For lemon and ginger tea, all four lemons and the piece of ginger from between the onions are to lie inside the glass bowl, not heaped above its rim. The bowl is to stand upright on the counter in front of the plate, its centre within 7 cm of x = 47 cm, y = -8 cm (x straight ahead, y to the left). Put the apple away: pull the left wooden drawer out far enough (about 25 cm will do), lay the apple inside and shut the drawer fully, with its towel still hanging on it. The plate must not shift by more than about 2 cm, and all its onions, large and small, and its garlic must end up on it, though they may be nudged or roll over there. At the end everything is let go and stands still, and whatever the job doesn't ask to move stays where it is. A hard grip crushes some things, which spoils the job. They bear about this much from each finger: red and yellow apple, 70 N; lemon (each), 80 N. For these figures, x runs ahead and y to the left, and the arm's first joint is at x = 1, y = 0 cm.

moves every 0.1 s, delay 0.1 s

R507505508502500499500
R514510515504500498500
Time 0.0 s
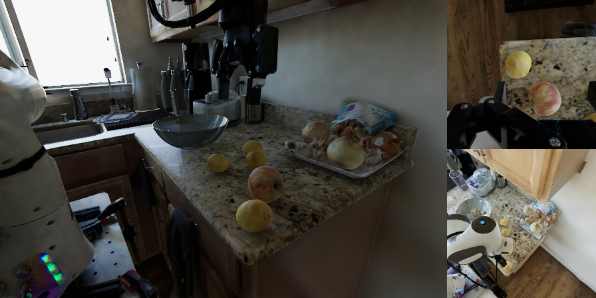C521 R504518342490599490452504587088e395429324

R530521533509500496500
R543530547514499494500
R553537557517499493460
R558540560518498493460
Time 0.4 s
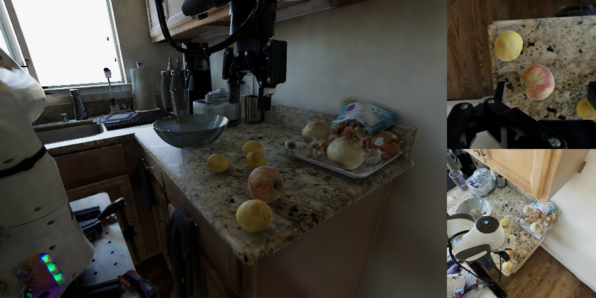C521 R513524354496600502452497588086e402428326

R561540560518498494460
R564538560518497494460
R567535559517497495463
R569534559515497495471
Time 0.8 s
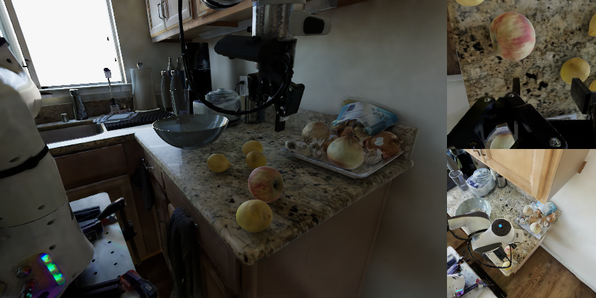C521 R526535370501598519450484585054e416428332

R572533559513497496480
R574532561512496496489
R577527562509496497500
R579524563508496498500
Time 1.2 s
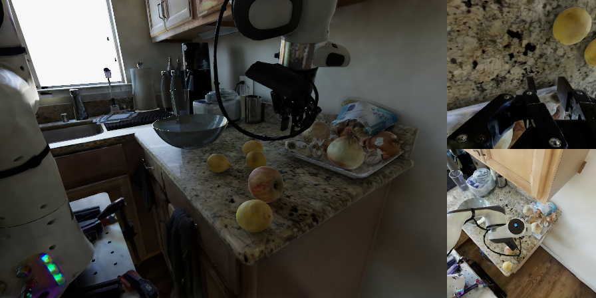C521 R545545389503594535448472581029e436434346

R581518563506497500500
R581515563505497502500
R579512556503497503500
R577510550502498504500
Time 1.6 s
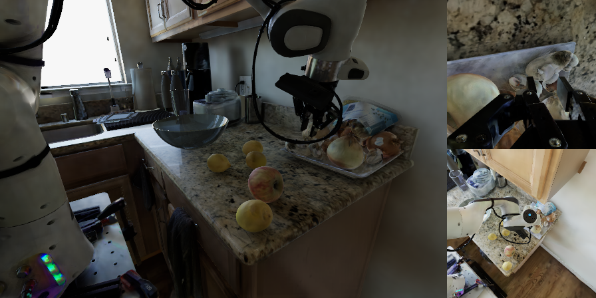C521 R565550407503592539446469578029e454446357

R571511543501499504500
R566511538500499504500
R554511530500500503500
R544510523
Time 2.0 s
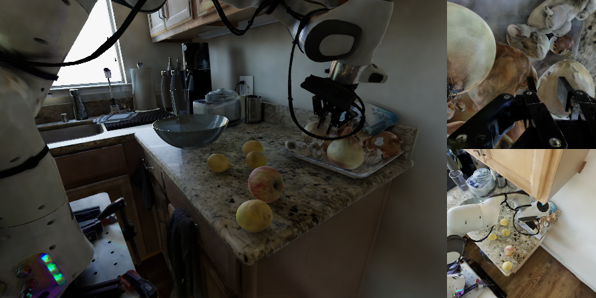C521 R582553418499592539446467577029e468461363

R530507514
R519502508
R511498504
R507495502
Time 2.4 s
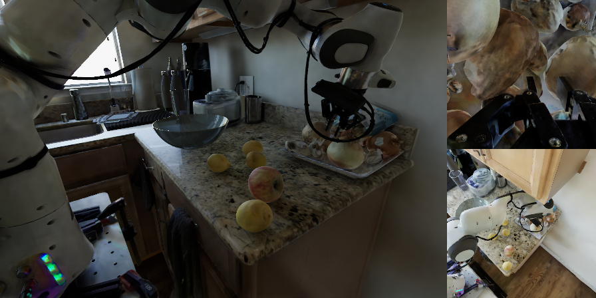C521 R588556422498592539447466578029e474471365

R505494501
R503495501
R501497501
hold
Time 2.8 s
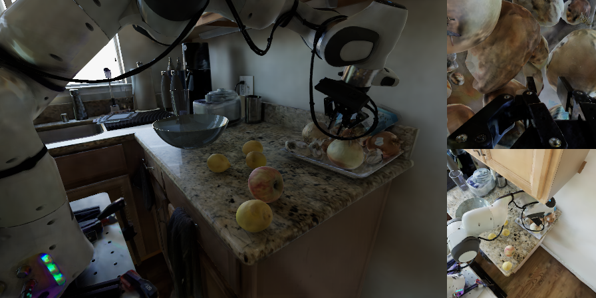C521 R589555422498592539447466578029e476473364

R498501501
R498501500
hold
hold
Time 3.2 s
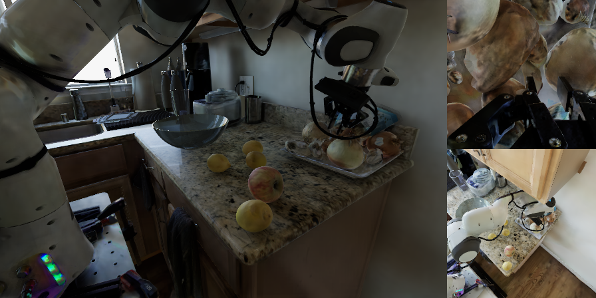C521 R589555422498592539447466577029e476475365

hold
R504506504
R509511509
R511516510
R511519509
R509520505
R507519502
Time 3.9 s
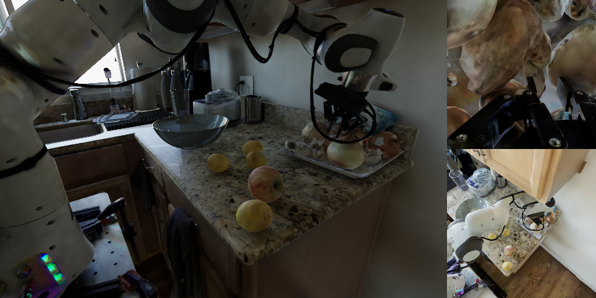C521 R591559424498592539447466578029e478478365

R505517502
R504517503
R503513505
R503512505
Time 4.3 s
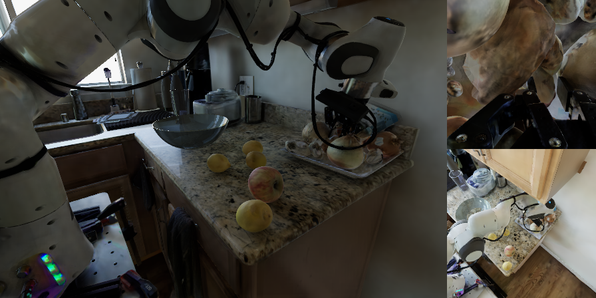C521 R591563423497592538447466578029e479481365

R503512505
R503512504
R503512504
R503512504
R503512504
R503512504
R503512504
R503512504
R503512504
R503512504
R503512504
R503512504
R503512504
R503512504
R503512504
R502512504501499499471
R502512504501499499471
R503512503500499499472
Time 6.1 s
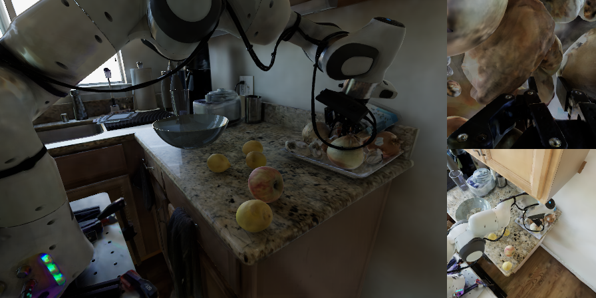C521 R591563424497592539447466578025e479481365

R503512502500500499475
R503512502500500499475
R503512502500500499475
R503512502
R503512502
R503512502
R503512502
R503512502
R503512502
R503512502
R503512502
R503512502
R503512502
R503512502
R503512502
R503512502
R503512502
R503512502
R503512502
R503512502
R502502501
R502492500
R501482499
R499472497
R498466496502501495490
R496462494503503491490
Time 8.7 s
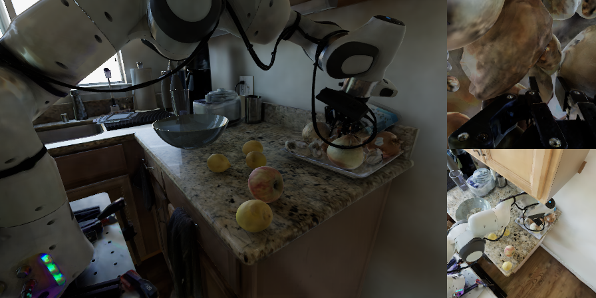C521 R592560424498592539447466577025e478479365

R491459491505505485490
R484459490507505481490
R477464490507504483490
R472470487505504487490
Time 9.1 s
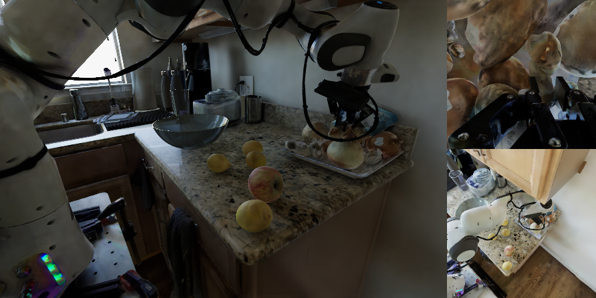C521 R596552424514589543446471579025e473470365

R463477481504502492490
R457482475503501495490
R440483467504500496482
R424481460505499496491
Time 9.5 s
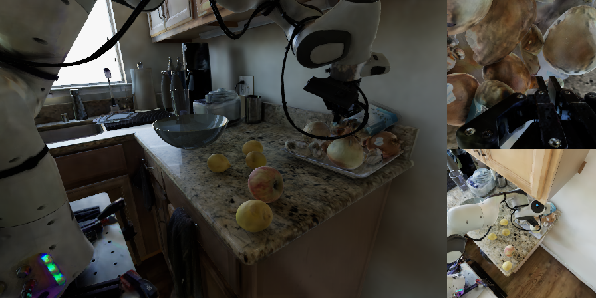C521 R589547420523586546446472579001e463455362

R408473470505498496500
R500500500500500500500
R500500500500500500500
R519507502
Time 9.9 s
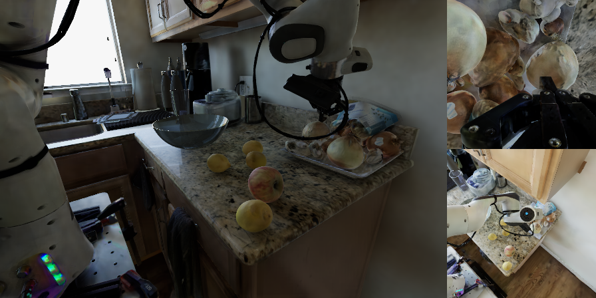C521 R575542416524584549444471578000e454445358

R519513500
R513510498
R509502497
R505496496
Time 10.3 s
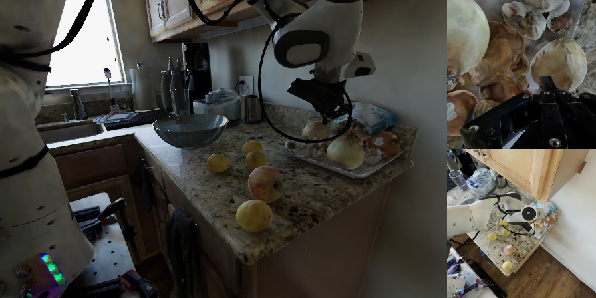C521 R580547417524585548445472578000e457448359

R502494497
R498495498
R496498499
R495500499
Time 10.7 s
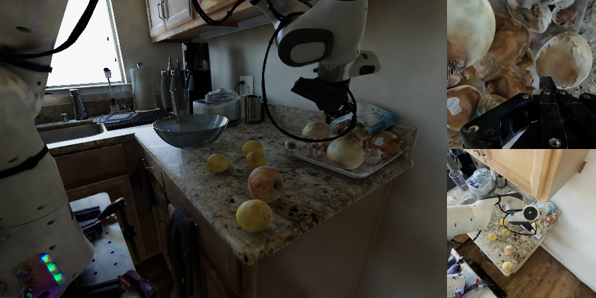C521 R581545416525584548445472579000e458449359

R495500499
R496499499
R496499499
R503506500499499504530
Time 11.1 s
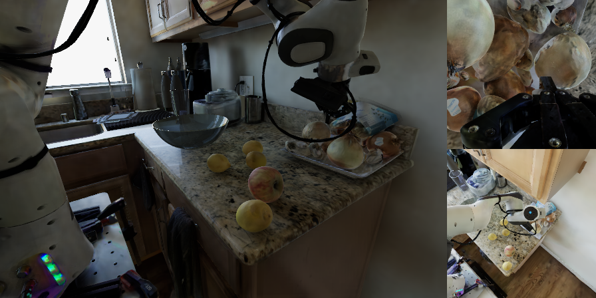C521 R581545416524585548445471579000e458449359

R509512500498498507530
R517515501497497510528
R525519503495496512519
R530521506494496513511
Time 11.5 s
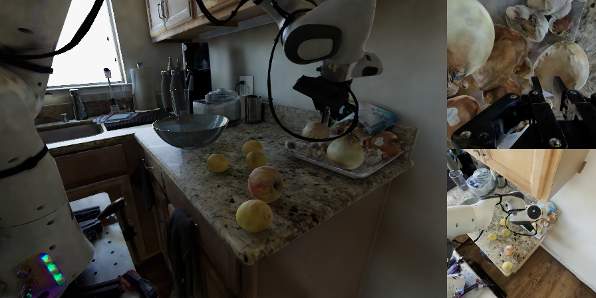C521 R580547415514588546446468578028e461452360

R532522509493496513500
R536523515494497511500
R539523519494497509500
R538522520496498505500
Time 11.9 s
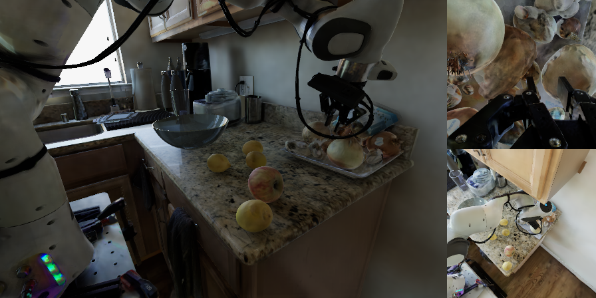C521 R585551417500592540448466578030e471464362

R536520520
R528516516
R520511512
R514506508
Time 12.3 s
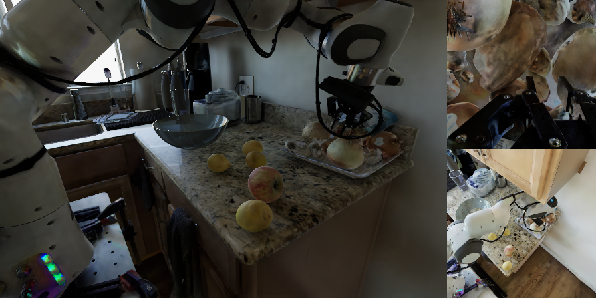C521 R592556420497593537448467579030e478477363

R510503506
R508502505
R506503504
R506504504
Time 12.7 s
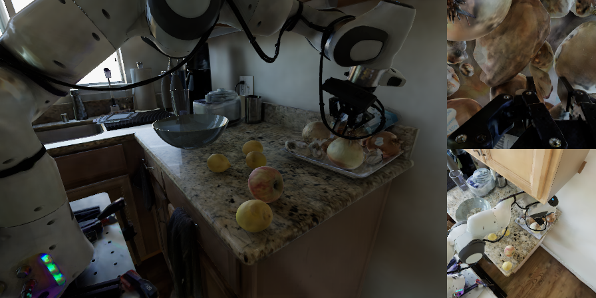C521 R593556421497593537448467578030e480481363

R504503504
R502501503
R501499503
R500498502
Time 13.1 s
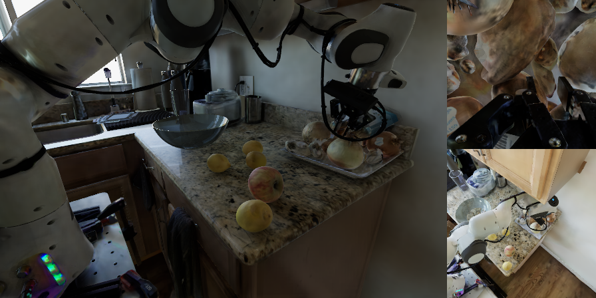C521 R594557421498593537447467578030e480483363

R499498501
R499499501
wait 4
R493504501500497499500
R486509503500494499500
R486509503500494499500
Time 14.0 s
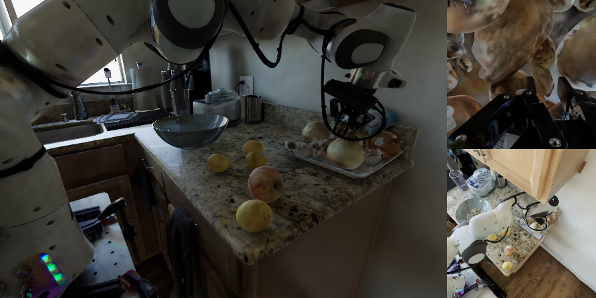C521 R594557422497592538446466577030e480483363

R489506501499495499500
R492501500499497498500
R495498498499497498500
R495497498499498498500
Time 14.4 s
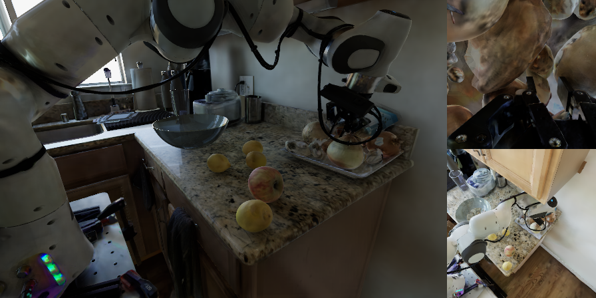C521 R592559423496592538445466576030e480482364

R496497497
R495499497
R495502497
R496504497
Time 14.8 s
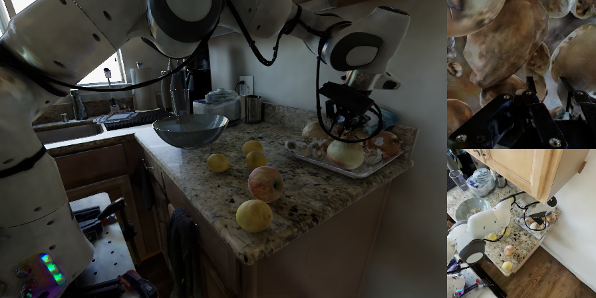C521 R591558424497592538443467575030e479480364

R498505497
R500504497
R502502498
R502500499
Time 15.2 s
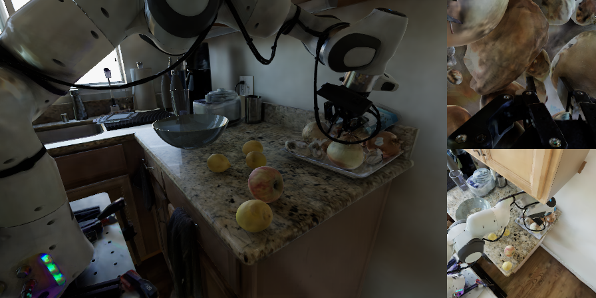C521 R590559423496593537443467575030e478479364

R502499501
R502499502
R502499502
R502499501
R502499501
R502499501
hold
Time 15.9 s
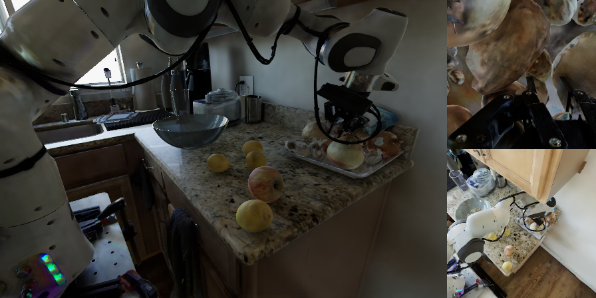C521 R591559423496593537443468575030e478479364

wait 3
R500502500
R500507501
R500513503
R500518504
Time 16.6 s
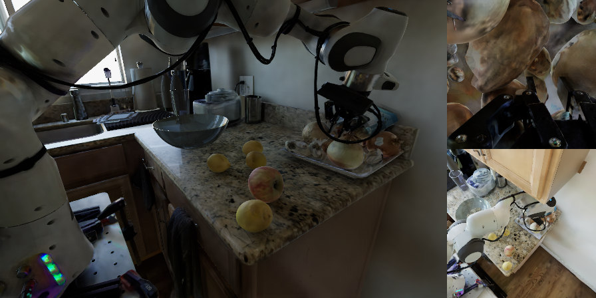C521 R591559423497593537443468575030e478479364

R500521505
R501521506
R501520507
R500518506
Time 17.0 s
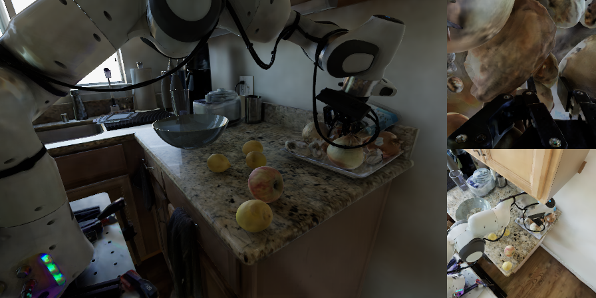C521 R591562423496593537443468576030e479480365

R500517506
R499516506
R499517505
R499516505
R499516505
R499516505
R499516505
R499516505
R499516505
R499515505
R499515505
R499515505
R499515505
R499515505
R499515505
R499515505
R499515505
R499515504501499500508
R498514503501499500508
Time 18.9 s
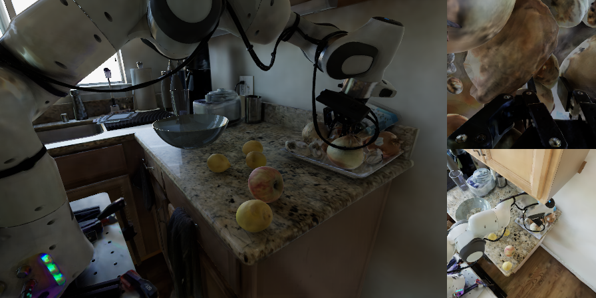C521 R591563423497593537443468576032e479481365

R498514503501499501506
R495513504
R495513505
R495512505
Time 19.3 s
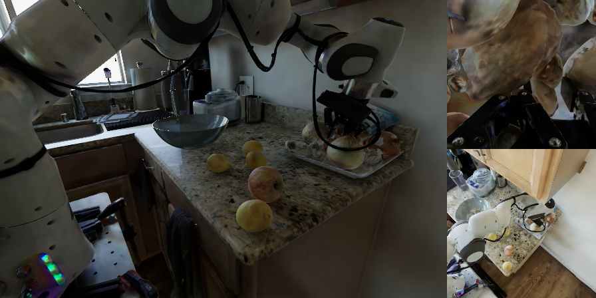C521 R592564423498593537443469576038e479481365

R495512505
R494512505
R494512505
R494512505
R494512505
R494512505
R494512505
R494512505
R494512505
R495507505
R495503505
R496500505
R496498505
R496498505
R496498505
R496498505
R496498505
R496500505
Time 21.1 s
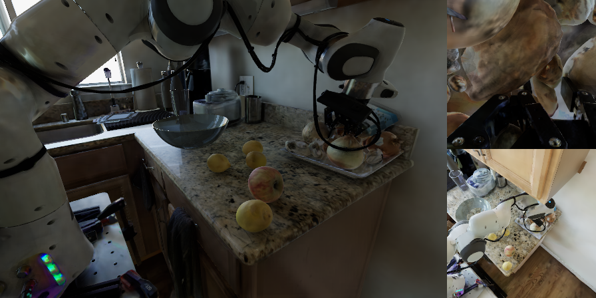C521 R592564423497593537442469575038e479482365

R496501505
R496505505
R496507505
R496510505
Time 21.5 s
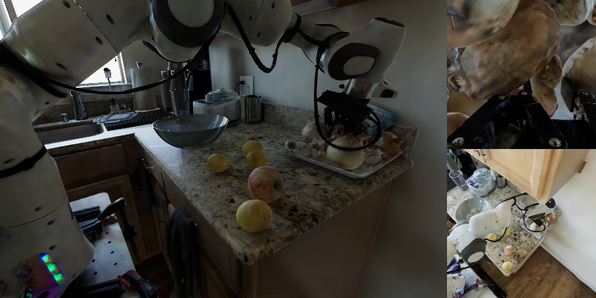C521 R592564423497593537442468575038e480483364

R496513505
R496513505
R496513505
R496512505
R496512505
R496512505
R496512505
R495512505
R495512505
R495511505
R496511505
R496511505
R496511505
R495511505
R495510505
R495510505
R495510505
R495510505
R495510505
R496510504
R496510504
R496510504
R495510504
R496511505501500500494
R496513505501500500494
R496513505
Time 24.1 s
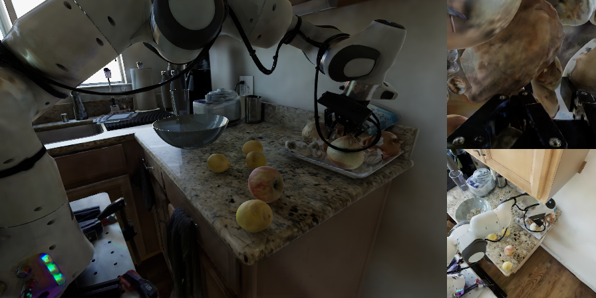C521 R592565423496593537442468575032e480483364

R497513503
R497513503
R497513503
R497513503501500500468
R497513503501500500468
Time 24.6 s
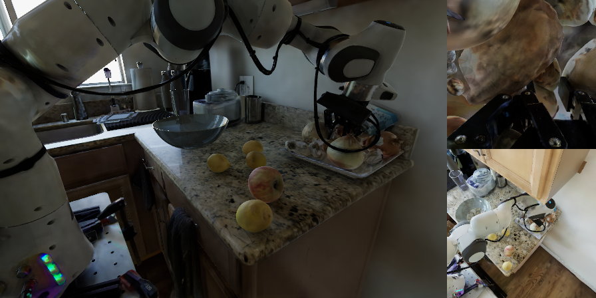C521 R592565423496593537442468575032e480483364

R497513503501500500468
R497513503
R497513503
R497513503
R497513503
R497513503
R497513503
R497513503
R497513503
R497513503
R497513503
R497513503
R497513503
R497513503
R497513503
R497513503
R497513503
R497513503
R497513503
R497513503
R497502502
R496490502
R495477500
R494465499
R493460497502503496490
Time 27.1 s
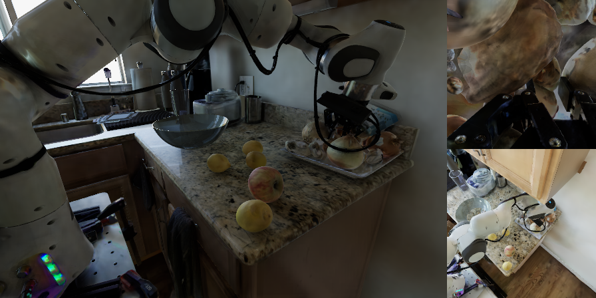C521 R592563424496593538442468575032e479481364

R492458494504505493490
R488459491506509487490
R483461487508511483490
R477467485508510484490
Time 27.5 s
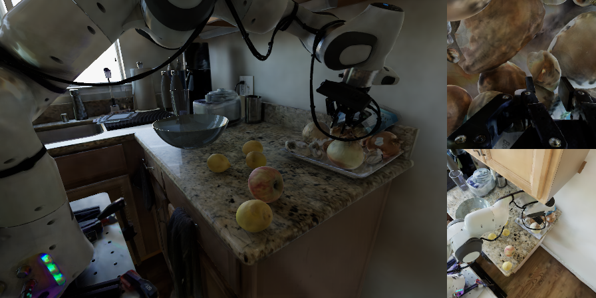C521 R595552426509590542443470577032e475472364

R471473481506509486490
R462479474504506491490
R455484469502503495490
R436487463501501497490
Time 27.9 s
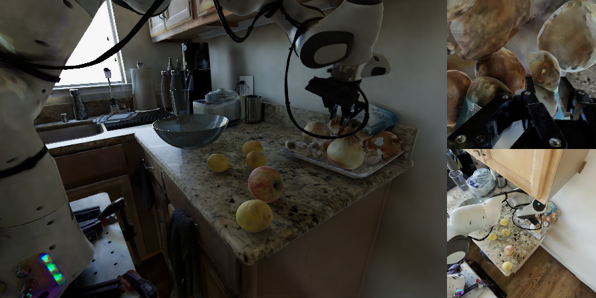C521 R590547424521586547445471579032e465458362

R420488459
R403485467501499498490
R392482476
R388475491501498499490
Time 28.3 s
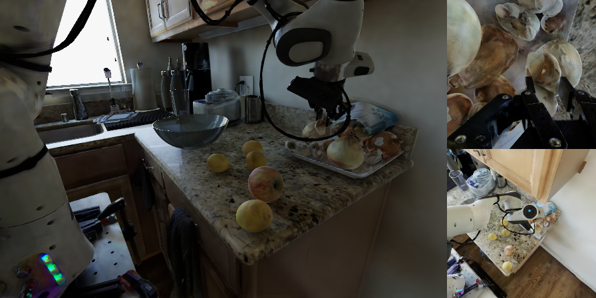C521 R575545418521585548445470578032e455447358

R388471502500498499490
R392470511500498500490
R397471515499499501490
R400476516497500501490
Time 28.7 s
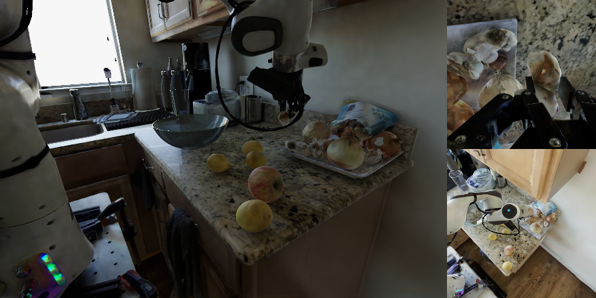C521 R543537427515585550442467574032e435434351

R404480516496500502490
R406488517496500502490
R408493517496500503490
R411501517496500503490
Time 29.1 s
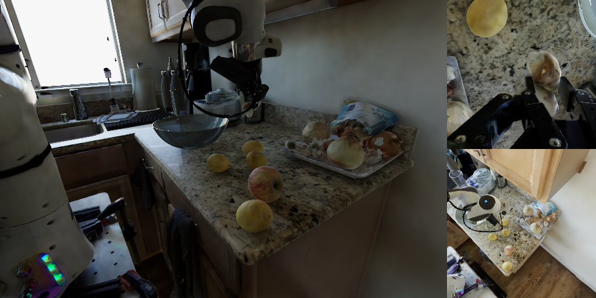C521 R515533438509588548441466573032e421429346

R413507518495500503490
R418519518495500503490
R423529518494500504490
R433545515494501504490
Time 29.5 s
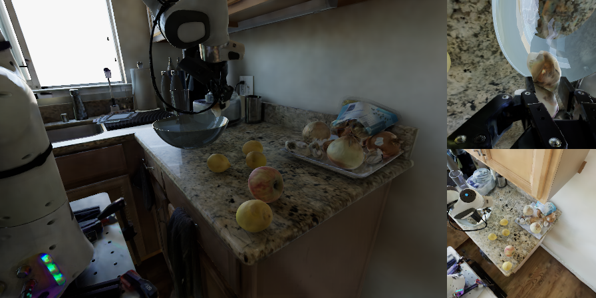C521 R492536448502590544441466573032e415428345

R442558514494501503490
R458565510495502502490
R470569507496502502490
R485557502498502501490
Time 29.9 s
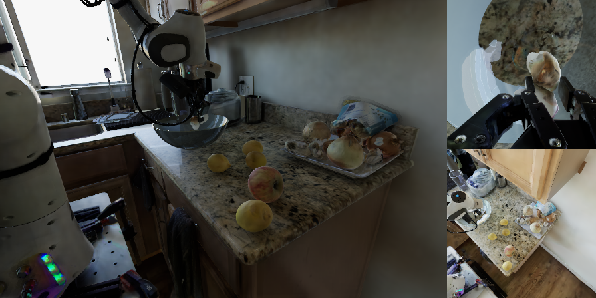C521 R471553456495592538441467574032e417430351

R496544498
R503525495
R506511495502501497490
R506503496502501497490
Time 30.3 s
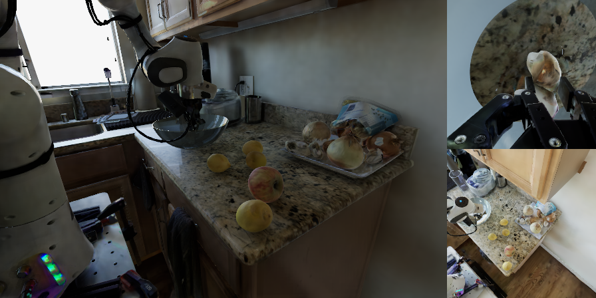C521 R468565456493593536443467575032e422432358

R506500496502501497490
R505500495501501497518
R505501494501501497518
R505501494501501497518
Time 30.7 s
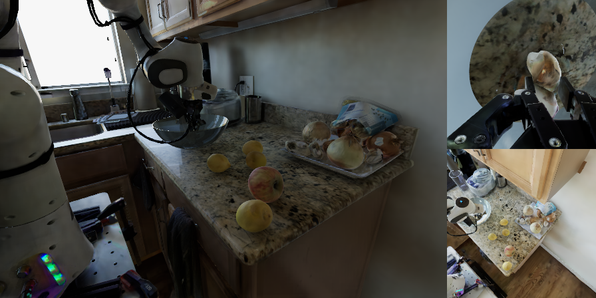C521 R468565457494593536443467575035e423432359

R505501494501501497512
R505501494501501497500
R505501494501501497500
R503502493
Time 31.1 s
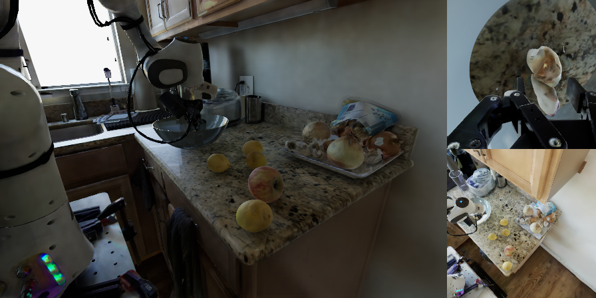C521 R469565457495593537443467575050e423432359

R501502493
R500501494
R499500496
R500498497
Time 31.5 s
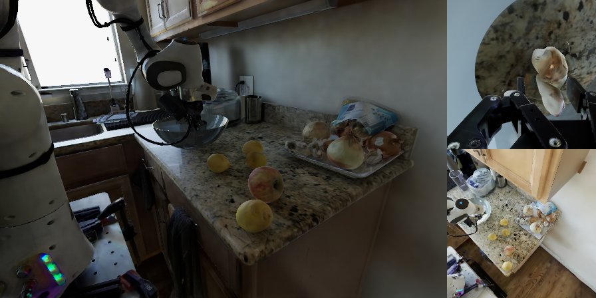C521 R470566456496593537443467575050e423432359

R500498498
R500497499
R500497499
R500497499
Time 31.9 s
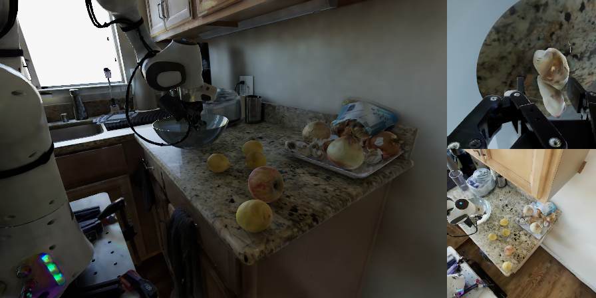C521 R470566455496593537443467575050e423432359

R499497499
R499498499
hold
hold
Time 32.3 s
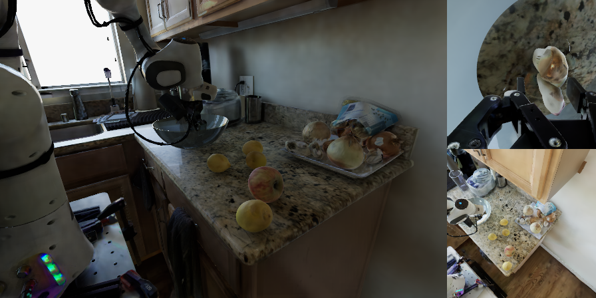C521 R470565455497593538443467575050e422432358

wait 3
R501489495
R502478491
R514456482495499500500
R525438473491499499500
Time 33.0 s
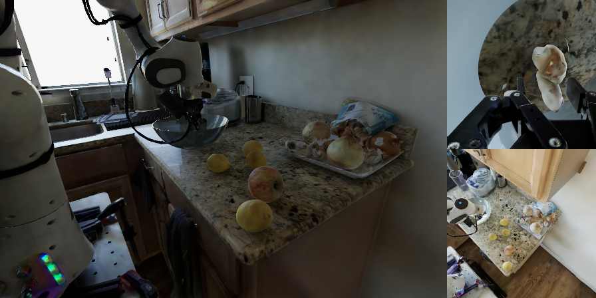C521 R470561454496593537442468575050e420431355

R544433465486500498538
R559435460484500497538
R573458457482501497536
R581480457481501497528
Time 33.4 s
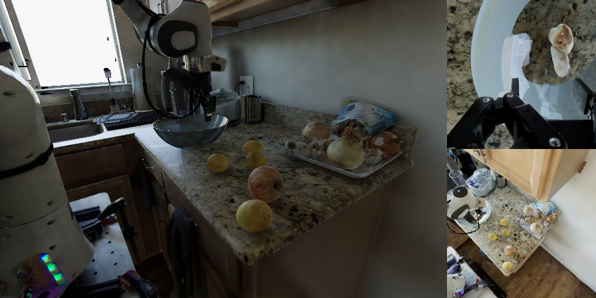C521 R484541442498597524439480577069e416428347

R584508458482500498519
R585528462482500499510
R579541468485500501500
R574545474488499501500
